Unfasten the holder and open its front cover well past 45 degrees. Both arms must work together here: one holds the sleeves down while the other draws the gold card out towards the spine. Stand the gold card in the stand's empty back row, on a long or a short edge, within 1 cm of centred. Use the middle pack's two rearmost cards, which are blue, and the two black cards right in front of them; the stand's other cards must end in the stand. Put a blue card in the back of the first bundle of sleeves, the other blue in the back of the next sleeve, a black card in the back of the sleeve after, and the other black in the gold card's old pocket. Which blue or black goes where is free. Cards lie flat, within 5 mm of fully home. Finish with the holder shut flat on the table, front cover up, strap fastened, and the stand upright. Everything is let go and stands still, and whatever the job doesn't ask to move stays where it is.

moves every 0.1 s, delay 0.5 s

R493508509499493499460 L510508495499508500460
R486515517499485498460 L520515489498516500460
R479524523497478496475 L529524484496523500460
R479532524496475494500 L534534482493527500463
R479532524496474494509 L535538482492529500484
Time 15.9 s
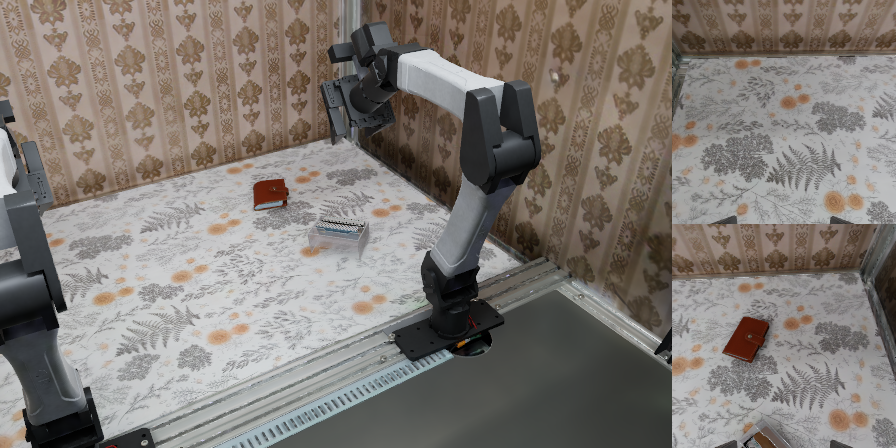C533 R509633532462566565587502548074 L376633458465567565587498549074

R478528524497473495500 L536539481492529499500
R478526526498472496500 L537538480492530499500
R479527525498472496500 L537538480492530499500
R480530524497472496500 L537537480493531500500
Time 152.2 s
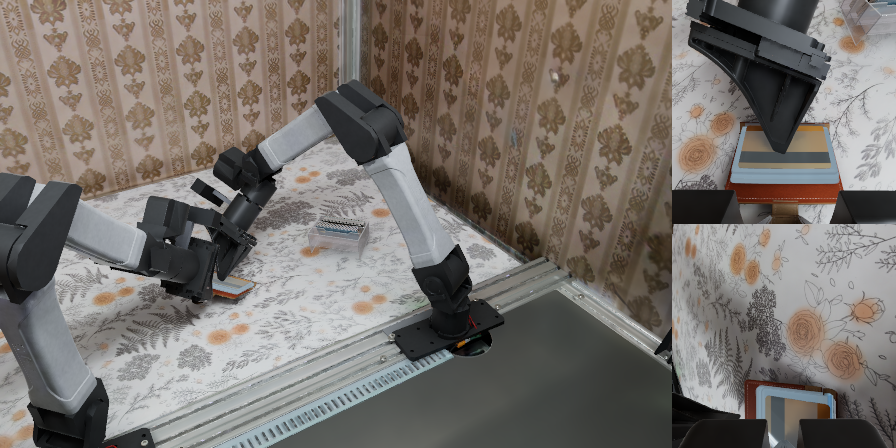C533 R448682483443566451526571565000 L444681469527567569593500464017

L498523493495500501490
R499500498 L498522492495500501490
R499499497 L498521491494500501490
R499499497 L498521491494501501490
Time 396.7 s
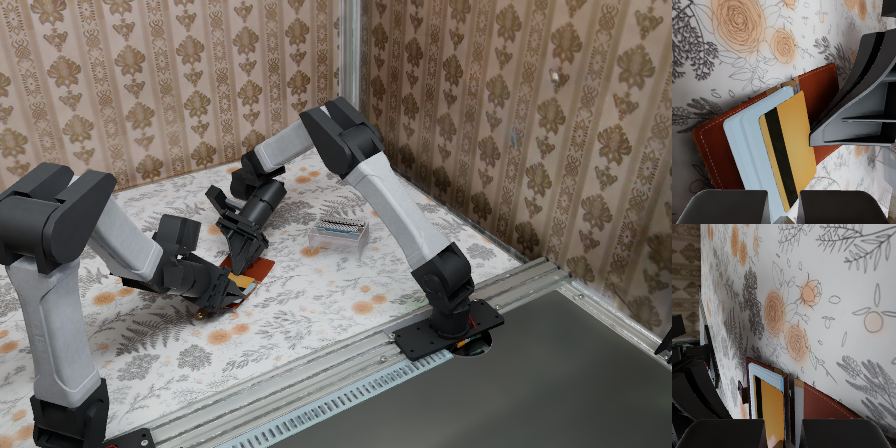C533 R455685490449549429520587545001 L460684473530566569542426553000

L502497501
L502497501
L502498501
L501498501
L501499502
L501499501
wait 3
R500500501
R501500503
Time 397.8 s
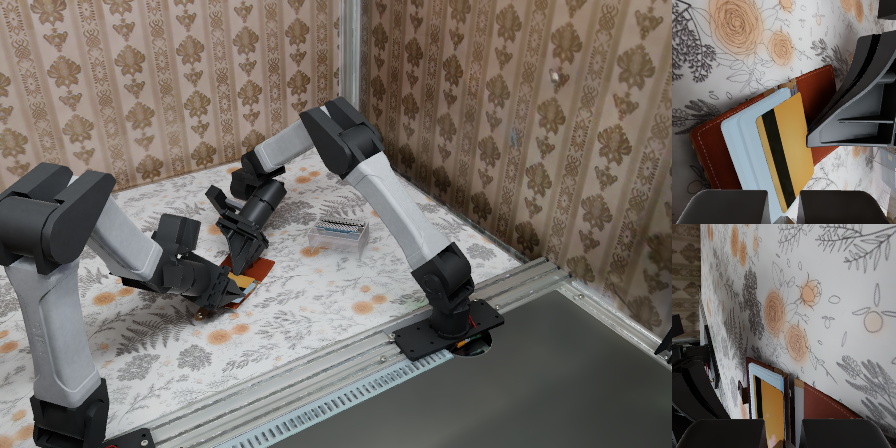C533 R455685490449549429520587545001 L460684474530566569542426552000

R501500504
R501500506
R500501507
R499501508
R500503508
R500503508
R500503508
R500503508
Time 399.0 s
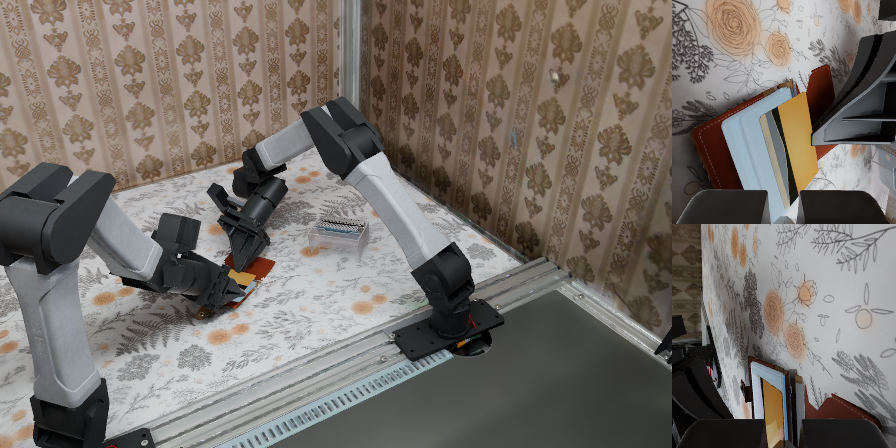C533 R455684491449548429522587544001 L460683474530565570541426552000

R499503505
R499503504
R500504504
R500504504
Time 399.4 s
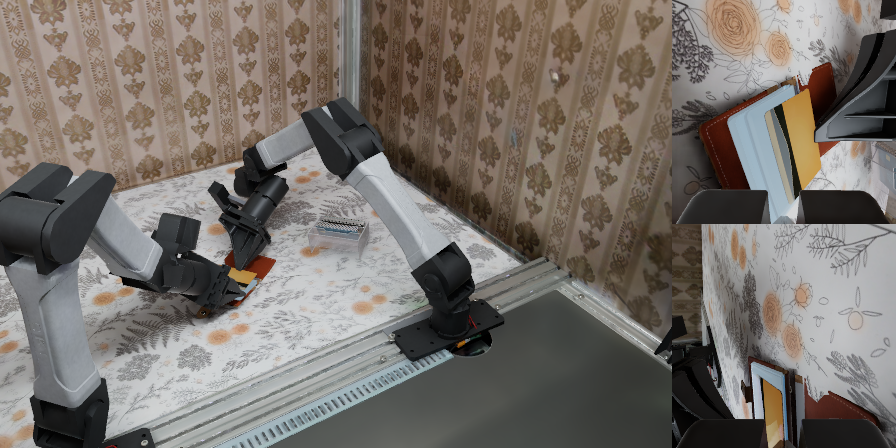C533 R456684492449548429521587544001 L460683474530565570541426552000

R500503503
R500502502
R500502501
R501502501
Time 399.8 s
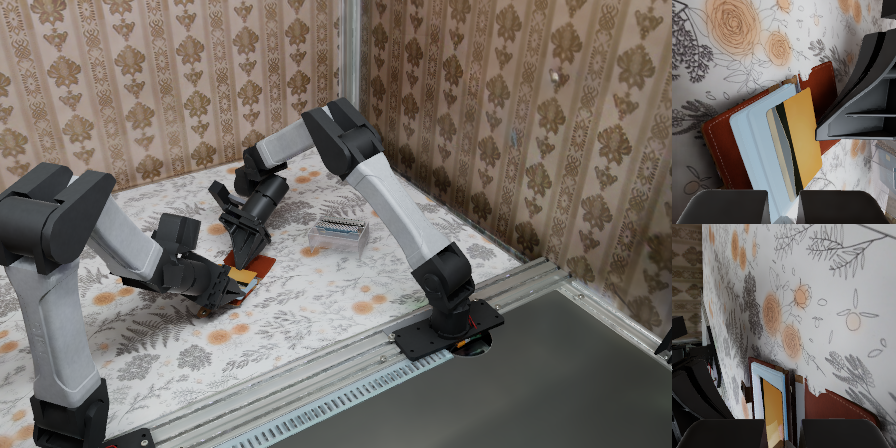C533 R456684493449548429521587544000 L460683474530565570541425552000

hold
hold
hold
hold
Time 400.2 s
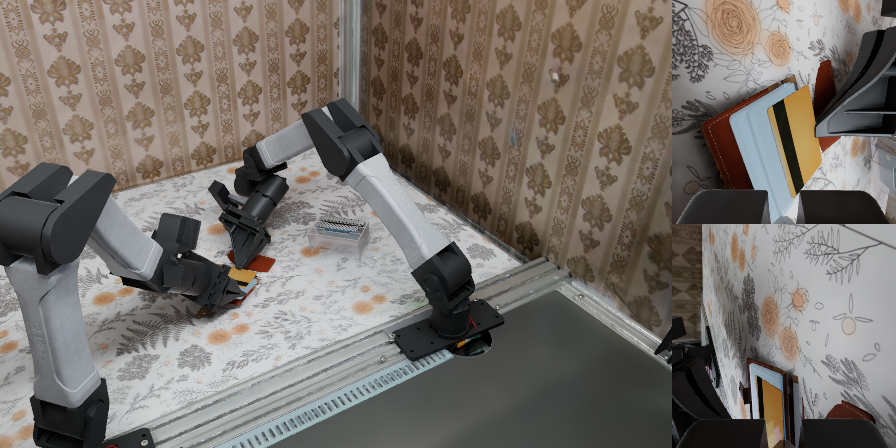C533 R455685494448548429520587545000 L460683474530565570541425552000

L494499501498497497500
L489499501497494493500
L485498501495491490500
L481499500494489489500
L480502499495492491500
L480504498496496495500
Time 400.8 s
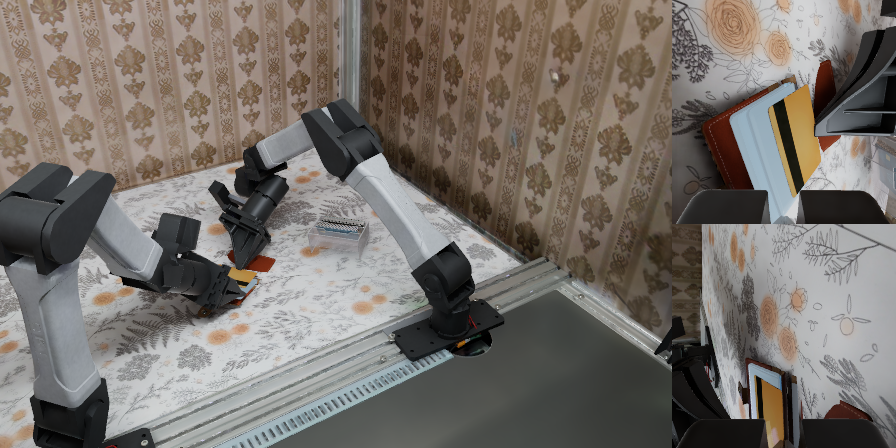C533 R455685494448548429520587545000 L460683474530565570541425552000

L481507497497498497500
L483508496497500499500
L486510496497501500500
L491510494497502501500
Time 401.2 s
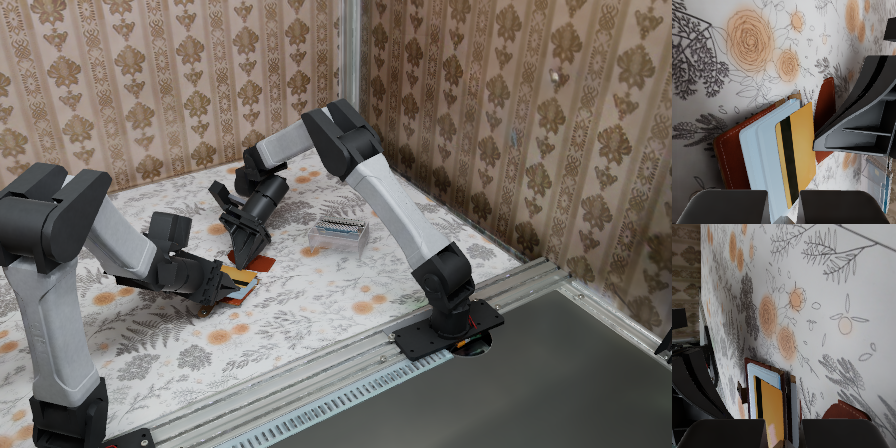C533 R456685494449549429520587545000 L457682476530564570530424557000

L494511493497502501500
L496513493497501501500
L496515494497501501500
L495517494497501502500
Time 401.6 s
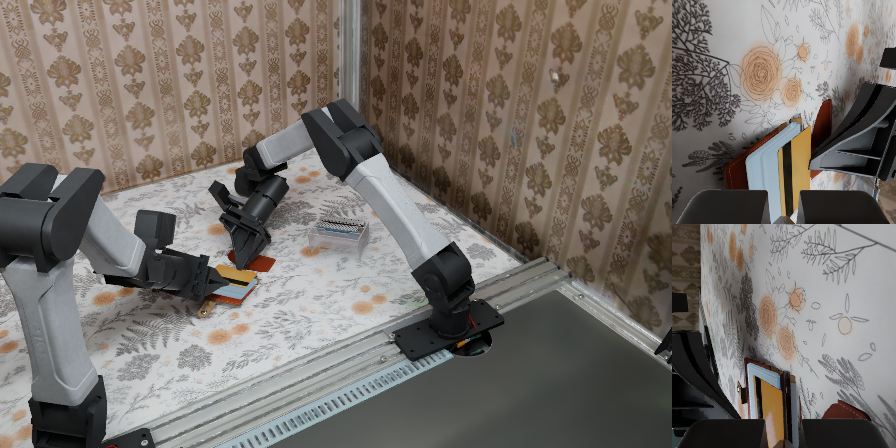C533 R456685494449549429520587545000 L452681478530563571524423558000

L495520492496501502500
L495520492496500502500
L495520491495500502500
L494522490495500502500
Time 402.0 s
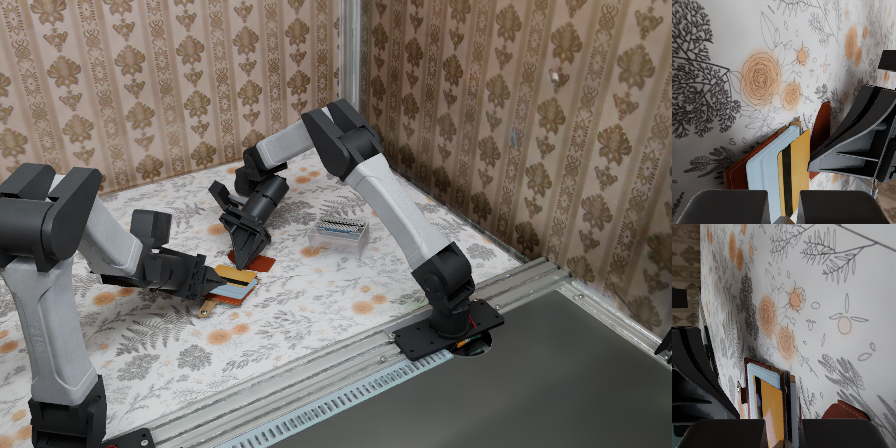C533 R456685494449549429520587545000 L451680479531563572524422558000

L494523490495500502500
L494521490495500502500
L494521489494500502500
L494519489495500502500
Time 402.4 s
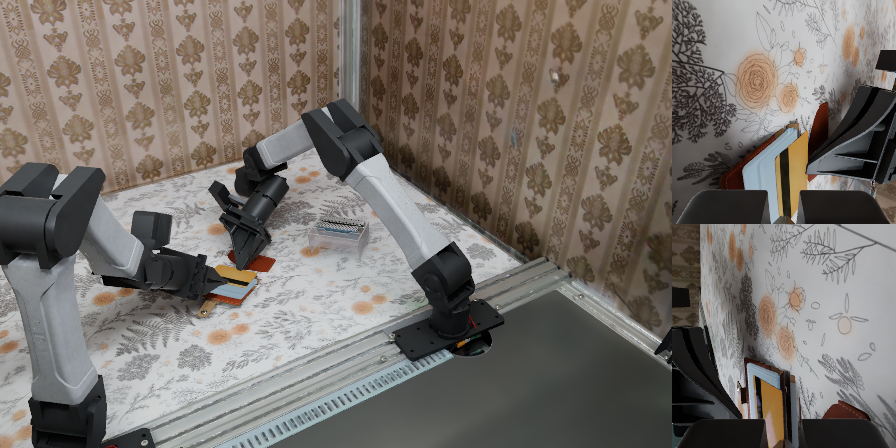C533 R456685494449549429520587545000 L451681479531562572524421557000

L494519489495500502500
L494518489495500502500
L494518488495500502500
L495516489495500502500
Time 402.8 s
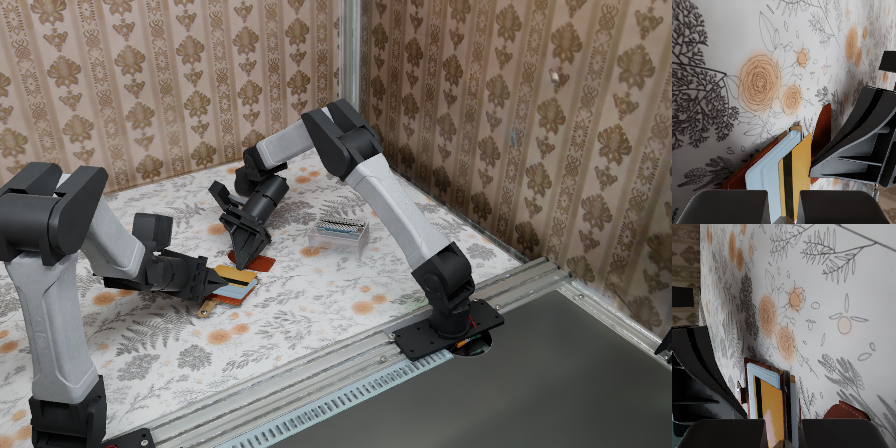C533 R456685494449549429520587545000 L451682480531562572524421557000

L496511492497501501500
L497509494497500501500
L497509494497500501500
L497509495497500502500
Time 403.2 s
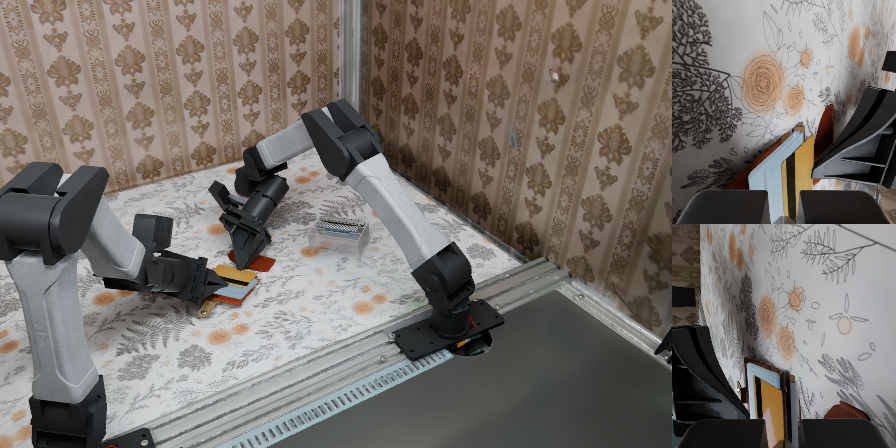C533 R456685494449549429520587545000 L451683480531562572524421557000

L498509495497500502500
L498508495498500502500
L498508495
L499508495
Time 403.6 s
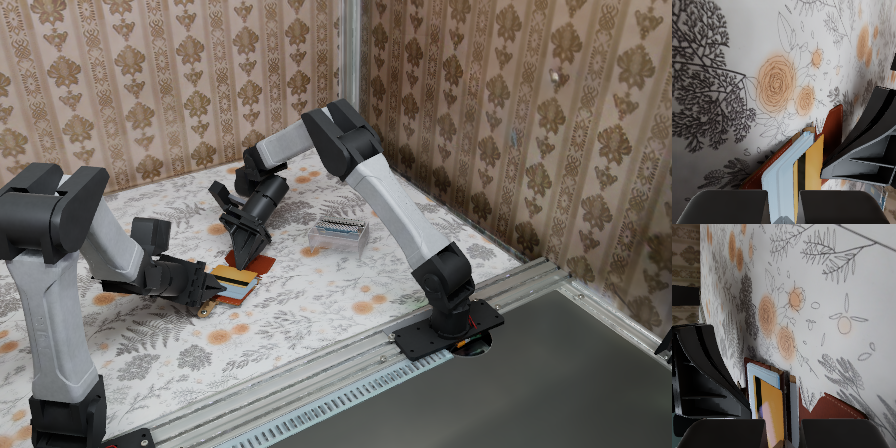C533 R456685494449549429520587545000 L451684479532563571525422558000

L499507495
L499507495
L499507495
L499507495
L499507495
L499507495
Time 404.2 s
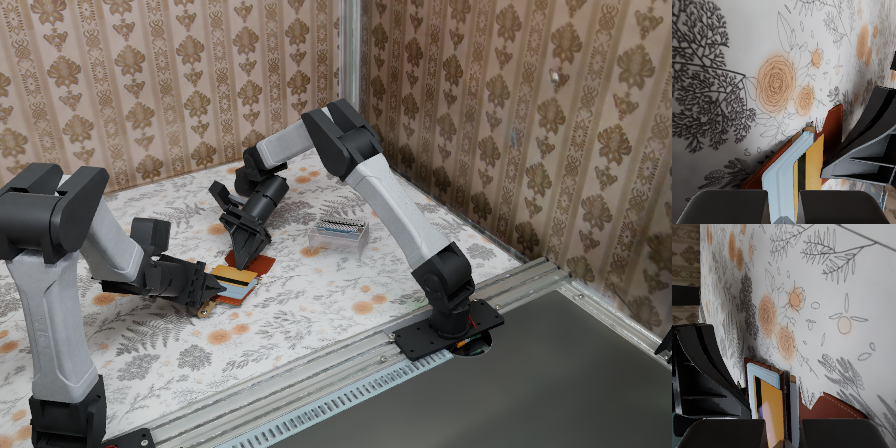C533 R456685494449549429520587545000 L450684478532563571525422558000

L499507495
L499507495
R500500501 L499507495
R500500502 L499507495
R500499503 L499507495
R500499504 L499507495
R500499505 L499507495
R500499506 L499507495
R500499506 L499507495
R499499506 L499507495
R500499507 L499507495
R500499508 L499507495
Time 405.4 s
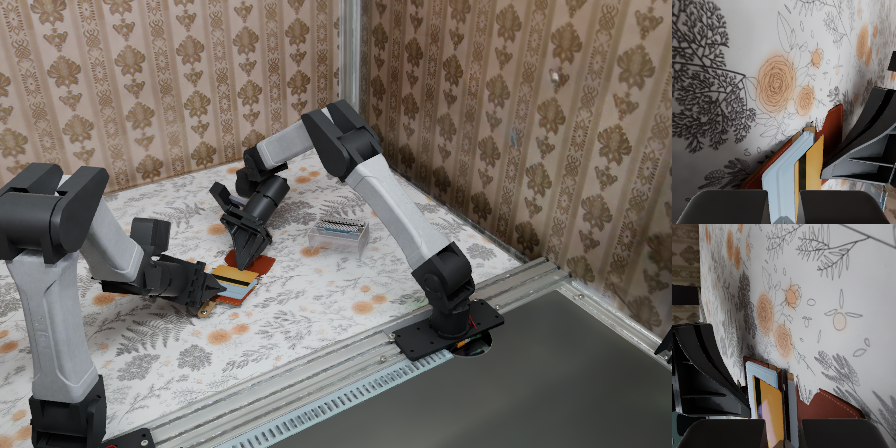C533 R456685494449548429521587544000 L450684478532563571525422558000

R501499509 L499507495
R501499510502500502500 L499507495
R500499507503500502500 L499507495
R499500505503500502500 L499507495
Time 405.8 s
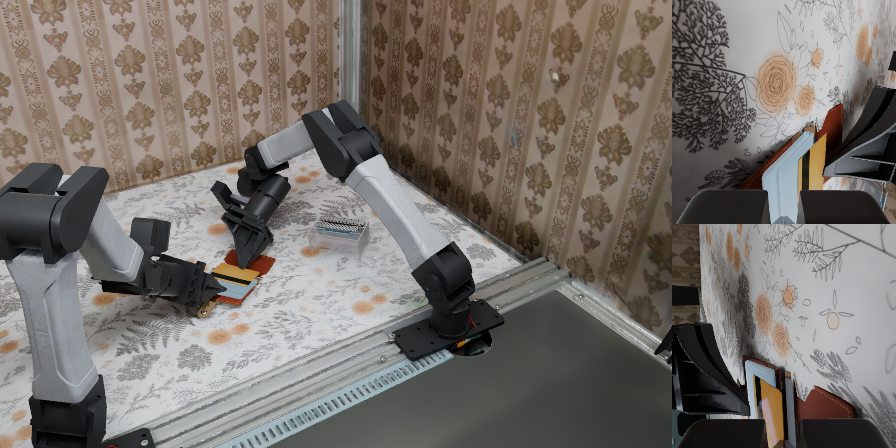C533 R457685495449548429522587544000 L450684478532563571525422558000

R499500503 L499507495
R499499502 L499507495
R499499502 L499507495
R499499502 L499507495
